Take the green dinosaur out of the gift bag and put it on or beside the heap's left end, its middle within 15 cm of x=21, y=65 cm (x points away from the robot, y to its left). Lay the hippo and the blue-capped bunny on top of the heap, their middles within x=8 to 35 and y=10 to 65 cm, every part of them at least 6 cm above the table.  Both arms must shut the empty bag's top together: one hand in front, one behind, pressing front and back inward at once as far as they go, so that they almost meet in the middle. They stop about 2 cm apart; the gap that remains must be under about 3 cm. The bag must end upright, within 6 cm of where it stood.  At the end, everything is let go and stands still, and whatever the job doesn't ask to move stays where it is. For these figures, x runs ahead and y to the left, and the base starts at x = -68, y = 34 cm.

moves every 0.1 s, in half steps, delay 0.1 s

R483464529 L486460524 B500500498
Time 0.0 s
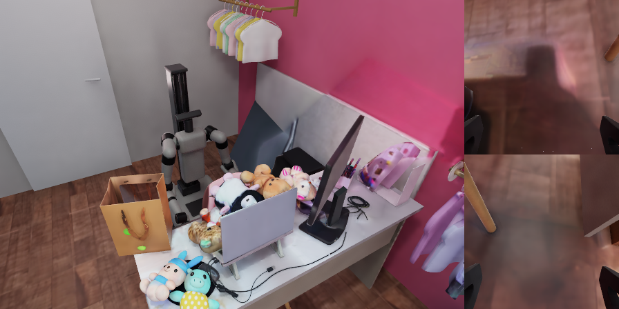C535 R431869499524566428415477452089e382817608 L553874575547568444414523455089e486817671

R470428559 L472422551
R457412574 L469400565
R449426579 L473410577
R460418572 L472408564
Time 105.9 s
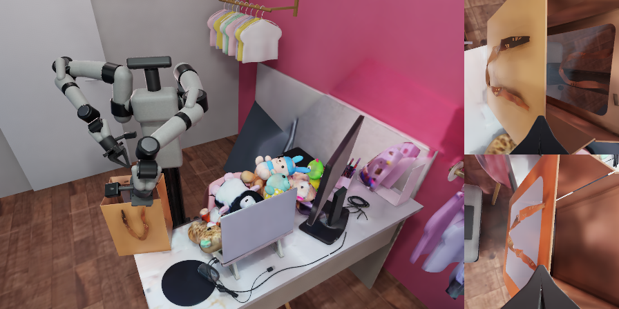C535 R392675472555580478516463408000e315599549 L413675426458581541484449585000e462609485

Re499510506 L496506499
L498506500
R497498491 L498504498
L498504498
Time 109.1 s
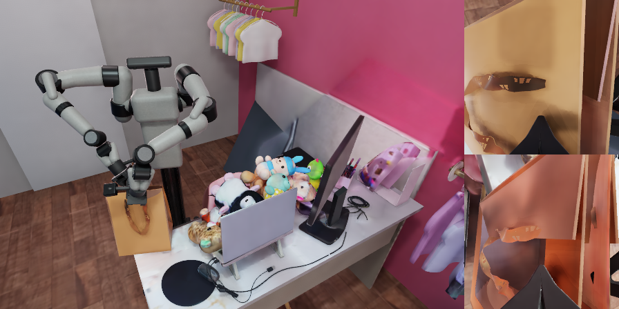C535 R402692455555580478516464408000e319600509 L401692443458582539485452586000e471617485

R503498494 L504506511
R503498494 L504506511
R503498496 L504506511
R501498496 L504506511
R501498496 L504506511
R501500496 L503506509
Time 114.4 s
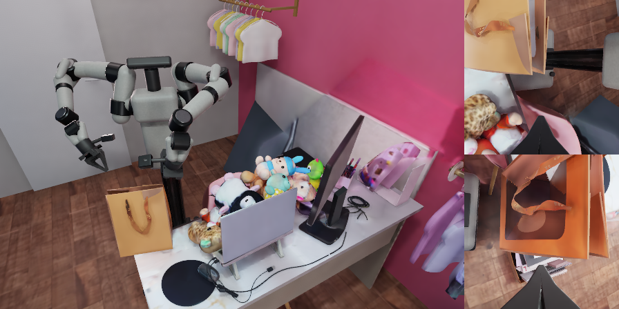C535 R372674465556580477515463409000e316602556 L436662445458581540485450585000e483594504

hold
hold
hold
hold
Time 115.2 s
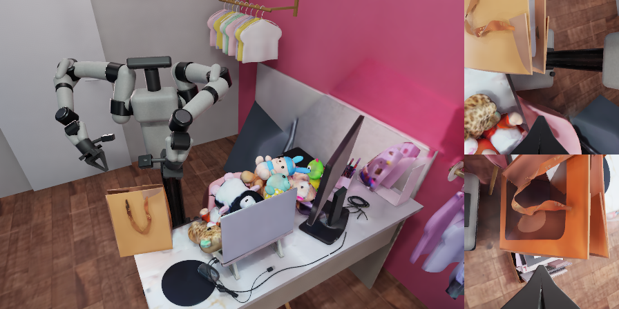C535 R372674465556580477515463409000e316602556 L437662444458581540485450585000e483594504

done
